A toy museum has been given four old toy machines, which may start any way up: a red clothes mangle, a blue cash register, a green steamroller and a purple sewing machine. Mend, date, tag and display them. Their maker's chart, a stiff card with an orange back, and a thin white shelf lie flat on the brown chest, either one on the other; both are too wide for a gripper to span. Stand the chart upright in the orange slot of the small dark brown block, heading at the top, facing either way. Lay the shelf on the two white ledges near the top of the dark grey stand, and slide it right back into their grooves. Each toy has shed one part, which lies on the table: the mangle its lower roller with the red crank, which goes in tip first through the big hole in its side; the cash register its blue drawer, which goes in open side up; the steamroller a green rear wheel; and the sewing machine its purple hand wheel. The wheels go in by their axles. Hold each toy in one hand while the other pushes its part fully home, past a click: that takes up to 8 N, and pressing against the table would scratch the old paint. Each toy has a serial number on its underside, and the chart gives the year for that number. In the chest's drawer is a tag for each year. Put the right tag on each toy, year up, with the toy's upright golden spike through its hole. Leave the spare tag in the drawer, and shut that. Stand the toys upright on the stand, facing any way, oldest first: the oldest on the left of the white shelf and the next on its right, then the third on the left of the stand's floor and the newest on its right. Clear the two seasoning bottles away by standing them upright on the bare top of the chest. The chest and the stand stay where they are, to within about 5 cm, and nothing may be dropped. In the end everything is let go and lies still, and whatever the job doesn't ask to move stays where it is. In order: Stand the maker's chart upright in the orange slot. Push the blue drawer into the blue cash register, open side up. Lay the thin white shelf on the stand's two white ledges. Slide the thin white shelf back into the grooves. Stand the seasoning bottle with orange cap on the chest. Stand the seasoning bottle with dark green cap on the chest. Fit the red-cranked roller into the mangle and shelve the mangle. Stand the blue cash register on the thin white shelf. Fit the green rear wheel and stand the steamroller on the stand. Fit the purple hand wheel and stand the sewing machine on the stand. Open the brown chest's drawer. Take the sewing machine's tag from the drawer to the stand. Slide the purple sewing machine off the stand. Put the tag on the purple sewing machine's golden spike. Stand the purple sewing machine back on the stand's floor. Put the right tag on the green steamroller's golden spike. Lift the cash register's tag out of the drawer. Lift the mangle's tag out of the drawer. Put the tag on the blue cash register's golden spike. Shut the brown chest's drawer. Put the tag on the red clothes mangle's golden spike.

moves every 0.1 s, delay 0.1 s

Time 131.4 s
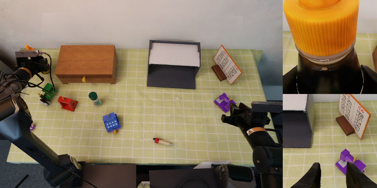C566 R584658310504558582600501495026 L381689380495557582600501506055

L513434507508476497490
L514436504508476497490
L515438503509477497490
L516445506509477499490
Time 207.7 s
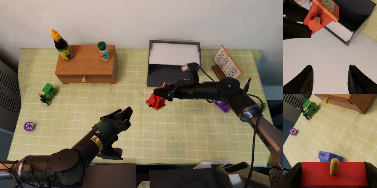C566 R517656325418552525556564552058 L488641299548547575426567505034

R502496516507495499490 L479489508487484483500
R505497527510493498490 L480489506487484482500
R505496523509494498490 L479488505487484482500
R503495512506497500490 L479489504488485482500
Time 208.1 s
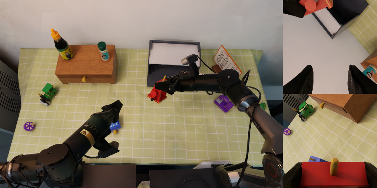C566 R518657332418552525555558560058 L481639302541550576439577483034

R503496515507495499490 L479489503488485482500
R505498527510493498490 L480489502488485482500
R505497523509494499490 L480489501488485482500
R503496512505497500490 L481489500488485481500
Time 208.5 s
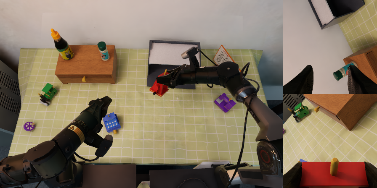C566 R520657339418552525554552567058 L474636303537553577457583463034

R502495516507495499490 L481490499489485481500
R503494527510493498490 L482491499489485481500
R503495523509494498490 L482496499489484481500
R502495512506496499490 L483499500489484482500
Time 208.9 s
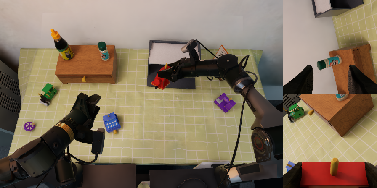C566 R521658346419552526552545573058 L467635304533556576480583447034

R500494516507495499490 L484505501490484482500
R499493527510493498490 L485508503491483483500
R500493523509495499490 L488511504492483482500
R501494511505497500490 L490514505493483483500
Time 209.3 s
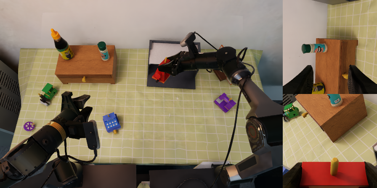C566 R521658353419552526549538578058 L460637304527560575506577437034

R499494516507495499490 L490514505494483482500
R498493528511493498490 L490513505494483482500
R499493524510494498490 L490512505495483482500
R501494512506497499490 L490511505496483482500
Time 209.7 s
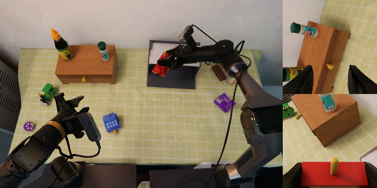C566 R520658361419552526546530583058 L454643306520563575531569434034

R500496516507496499490 L490510506497483482500
R499496527511493497490 L490508506498482481500
R499496523510494498490 L490507506499482481500
R501495511506497499490 L489507506500482481500
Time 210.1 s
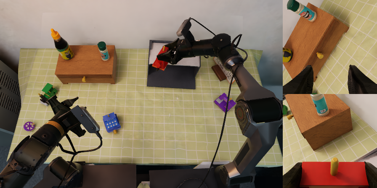C566 R520659368419552526543522588058 L450648307514565575555558439034

R501497515508496498490 L488506506501482481500
R500499527512493497490 L489505507502482481500
R501498523510494498490 L488504507503482482500
R502497511506497499490 L487503507503482482500
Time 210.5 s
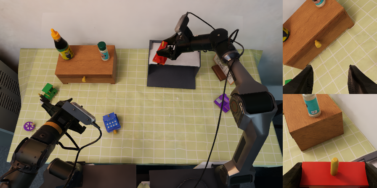C566 R520661375419552527539513591058 L444652309509564576575546452034

R502499514507496498490 L486502507504481482500
R501501522511494497490 L487501506504482483500
R501502521510494497490 L492499505505487487500
R502499511506497498490 L490498505505487487500
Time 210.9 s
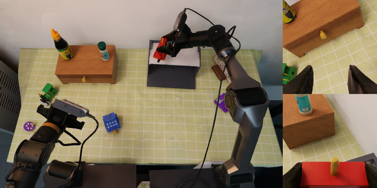C566 R520664381419552528535504594058 L439655310503563577590532470034

R502495502503498500490 L487499506506485486500
R501496500503498500490 L485499506506484486500
R501500501503499500490 L488498505507486488500
R501503502 L490496505506488489500
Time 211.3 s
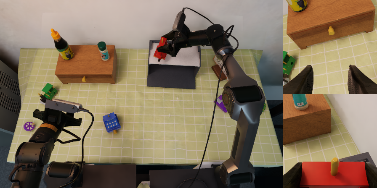C566 R520667383420553527533501595058 L435657310498562579597521486034

R501503502 L492495505506491491500
L492495505506492493500
R500496501 L493495504506492493500
R500493502 L492495504506492493500
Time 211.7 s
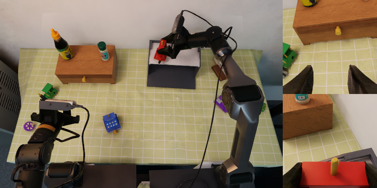C566 R520670383420554526531500595058 L432658311495560580599513497034

R500492502 L491495504506491493500
R500491501 L493495504506493494500
R500491501 L497494504505496496500
R501492501 L499493504505498498500
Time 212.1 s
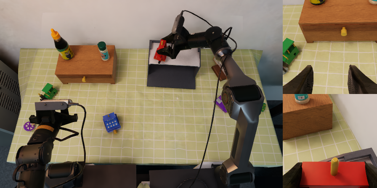C566 R520670383420554526531500595058 L429659311492559580600508505034

R501493501 L500493504505499499500
R501493501 L499493504505499499500
R501494500 L499493503504499500500
R500495500 L500494503503499500500
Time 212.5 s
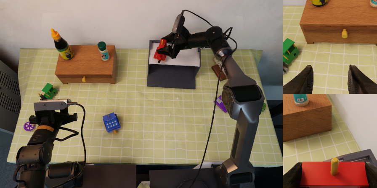C566 R520669383419553527532501595058 L429658311491558581600506506034

R500497500 L500496502
L500497501
L500498501
hold
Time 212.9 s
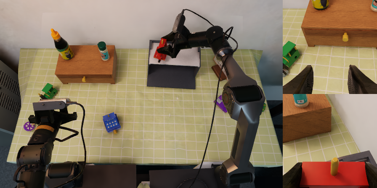C566 R520668383419553527532500595058 L429658312491556582600505508034

hold
hold
hold
hold
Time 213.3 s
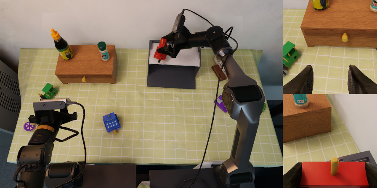C566 R520668383419553527532500595058 L429657312491556582600505507034

hold
R501504502501500500490
R502507503
R503509503502501500490
R503512503
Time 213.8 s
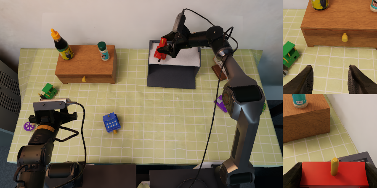C566 R521668384419552528532499595058 L429657312491556582600505507034

R502512502
R501511501
R500513500
R500514500500500500490
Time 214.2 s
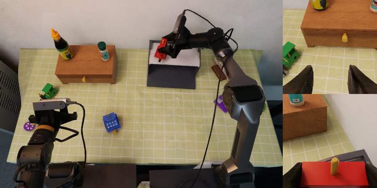C566 R521669384420551530533497594058 L429657312491556582600505507034

R500512499
R500510499
R500508499
R500506499
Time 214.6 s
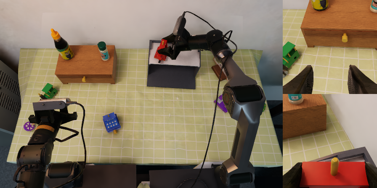C566 R521671384420551530533496594058 L429657312491556582600505507034

R500506499499499500522
R500505499499500500522
R500505500499500500519
R501506500
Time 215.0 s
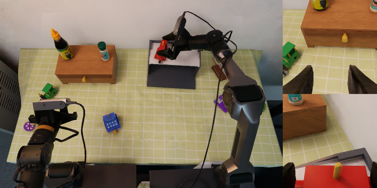C566 R521671384419550531533496594077 L429657312491556582600505507034

R500506499
R501506499
R501505500
R500504500
R500503500
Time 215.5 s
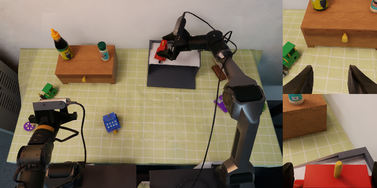C566 R521672384419550530533497594079 L429657312491556582600505507034

hold
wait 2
R509495497
R518489493
R521480489499501500500
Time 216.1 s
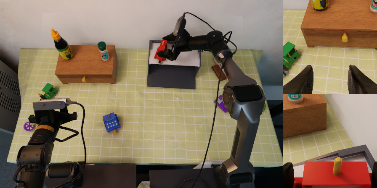C566 R523673384420551531534498594079 L429657312491556582600505507034

R518469484
R502462480499501500500
R488460477497502501500
R478461477496503502510
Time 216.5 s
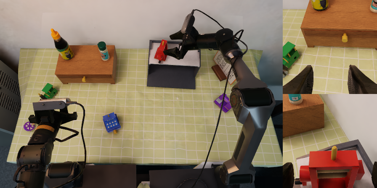C566 R528665381421552533537498593079 L429657312491556582600505507034

R472464478496504502510
R470466479497505503506
R471466480498505503500
R468469482499505504500
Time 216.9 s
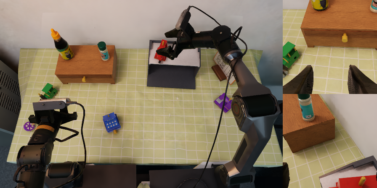C566 R520654374421552533541503591089 L429657312491556582600505507034

R466472484501505505500
R462478487502504507500
R459483489502504508500
R457486490502504509500
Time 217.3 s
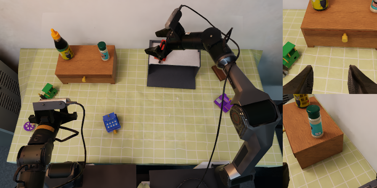C566 R508648370421548537545505589089 L429657312491556582600505507034

R456487490502504509500
R457488488502505509500
R458489487502505509500
R459491485501506508500
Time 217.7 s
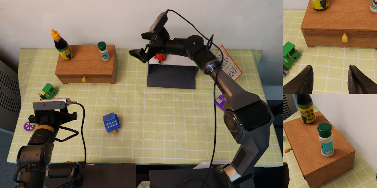C566 R494647367419542541548507587089 L429657312491556582600505507034

R460492483501506508500
R462495480500507507500
R464497478499507506500
R467501476498508504500
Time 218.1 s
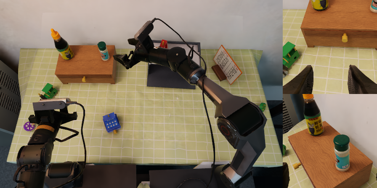C566 R480648362420537547553511584089 L429657312491556582600505507034

R469503474498508503500
R472506472497508502500
R475507470497508501500
R478508468497508501500
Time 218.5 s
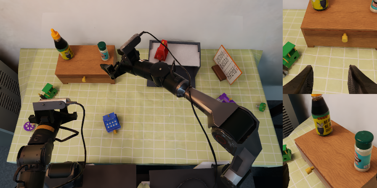C566 R470653354423537552560514579089 L429657312491556582600505507034

R480508467498508500500
R483508465499508500500
R485508464499509500500
R489508463500509500500
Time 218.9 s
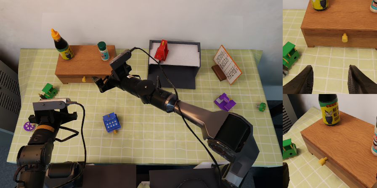C566 R462658343429542557568516572089 L429657312491556582600505507034

R492507462501508499500
R496508462501508498500
R499509462500508498500
R504511462499509497500
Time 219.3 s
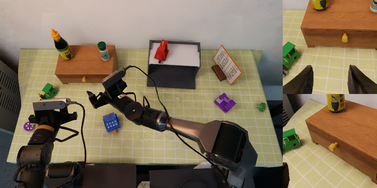C566 R459664331436544563574513566089 L429657312491556582600505507034

R507512462499509496500
R511513463500509494500
R513514464500508493500
R515517467500508493500
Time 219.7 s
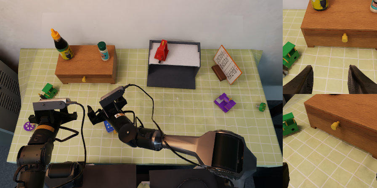C566 R461670318445548568580508559089 L429657312491556582600505507034

R516520469500508493500
R513527475500508495500
R511534480500509496500
R508540484500509498500
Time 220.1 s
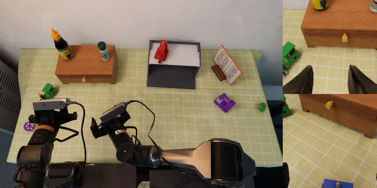C566 R465677308455552572585502552089 L429657312491556582600505507034

R507542487501508499500
R507541488502507500500
R506537490502506501500
R504524493502504501500
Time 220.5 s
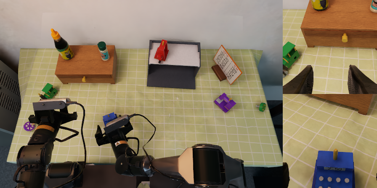C566 R468692304463553576590500543089 L429657312491556582600505507034

R502519495503503501500
R501517496503502501500
R501518497503502501500
R501516497503501501500
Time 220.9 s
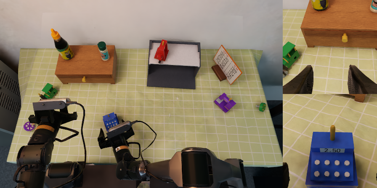C566 R469700302466552578592500539089 L429657312491556582600505507034

R501509498
R499505501
R497503504
R496503506
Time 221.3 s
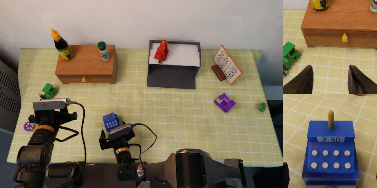C566 R470704302467551579592500539089 L429657312491556582600505507034

R495503506
R495502507
R494501507
R494500504
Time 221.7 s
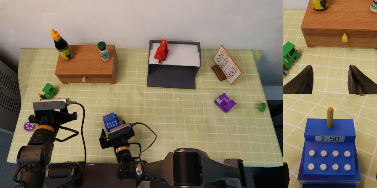C566 R469706304467551580592498539089 L429657312491556582600505507034

R495499502
R495498500
R495498500
R495498500
R495498500
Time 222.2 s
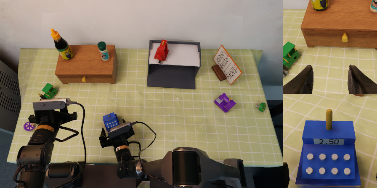C566 R469706305467550580592498538089 L429657312491556582600505507034

R496499499
hold
hold
hold
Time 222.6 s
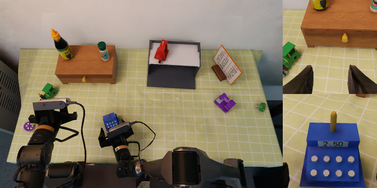C566 R468706305466550580592499539089 L429657312491556582600505507034

hold
R497504508500501501500
R494508514
R494509516
R495508515
R496507512
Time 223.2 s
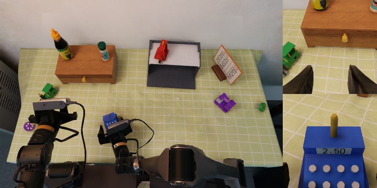C566 R466708309467550580592500538089 L429657312491556582600505507034

R496506510
R496505509
R497504507
R497503507
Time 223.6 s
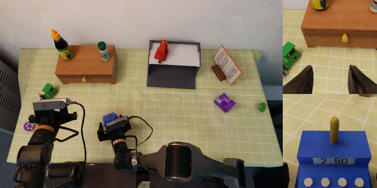C566 R465710312467550580592500539089 L429657312491556582600505507034

R498503507
R498503507
R499502505
R499501503
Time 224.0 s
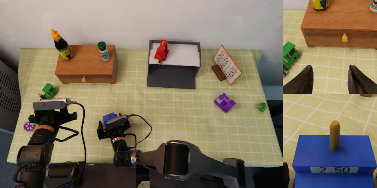C566 R464712314467550580592500539089 L429657312491556582600505507034

R499500501500501500460
R500500501500501500460
R501500500500501500460
R502500500500501499460
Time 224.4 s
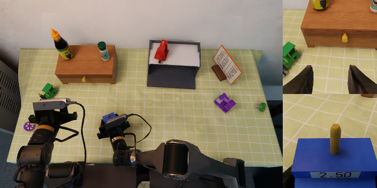C566 R464712314466550580592501538064 L429657312491556582600505507034

R502500500500501499460
R502500500500501499460
hold
hold
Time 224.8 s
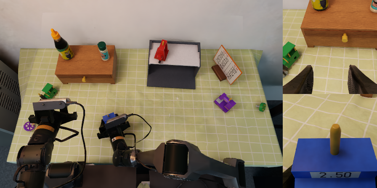C566 R464712315467550580593501538064 L429657312491556582600505507034

hold
hold
R501487501
R501474500
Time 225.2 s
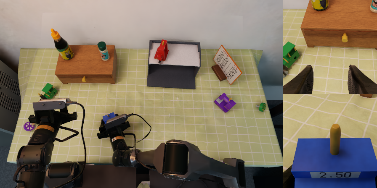C566 R464712315467550580593500538064 L429657312491556582600505507034

R499464494502498499490
R495454488503496500490
R492452480504493500490
R491453474505492500490
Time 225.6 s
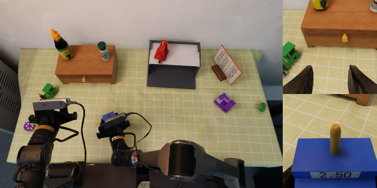C566 R465704313468551580592496539064 L429657312491556582600505507034

R493455472506491499490
R494456471506491499490
R496456472506491498490
R497455472506491498490
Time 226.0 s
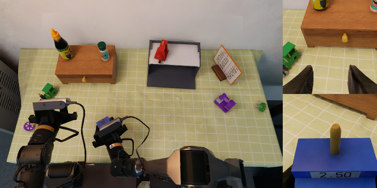C566 R462693303462549578587491549064 L429657312491556582600505507034

R500456487504492500490
R502457502503492501490
R503464519501493503490
R503473531499494504490
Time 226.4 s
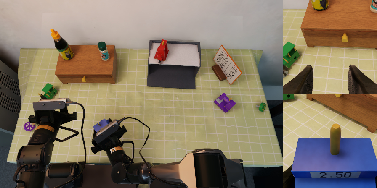C566 R462683299457548576582486556064 L429657312491556582600505507034

R505479540498496505490
R507480540498496505490
R508480538499496506490
R510479537499495505490
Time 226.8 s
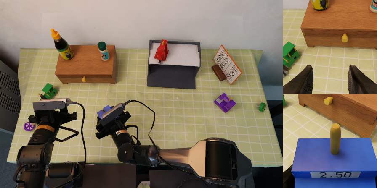C566 R466680312454550573581490558064 L429657312491556582600505507034

R512479536499495505490
R515479535498496505490
R518480533499496505490
R520481532499496504490
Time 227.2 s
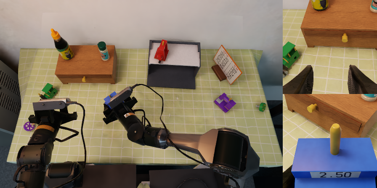C566 R472678325452552571580493560064 L429657312491556582600505507034

R522481529498496504490
R524482528498496504490
R527483525498496503490
R529484524498496502490
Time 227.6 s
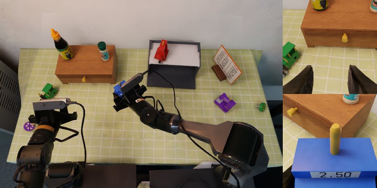C566 R481676335450554568579497561064 L429657312491556582600505507034

R531484521498496502490
R533485519498496502490
R534485516498496502490
R535485514498496502490
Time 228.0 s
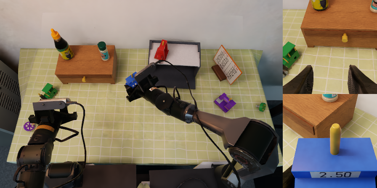C566 R493675343448557564577499563064 L429657312491556582600505507034

R536485512498496502490
R537485510498496503490
R538485507499496503490
R538484505499496504490
